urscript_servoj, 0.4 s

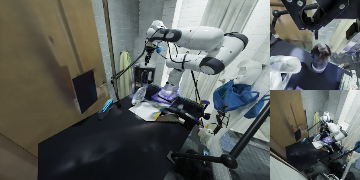R joints 66 -81 42 -165 47 97 -38, 261 126 318, 19 4 -98, 41 -91 4, 65. Camera -284 811 568, 60 -58 -55, -69 -72 0
servoj([1.1506, -1.4097, 0.7300, -2.8741, 0.8129, 1.6922, -0.6627])
rq_move(59)

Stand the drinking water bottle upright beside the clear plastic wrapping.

servoj([1.1414, -1.3985, 0.7043, -2.8432, 0.8143, 1.6413, -0.6435])
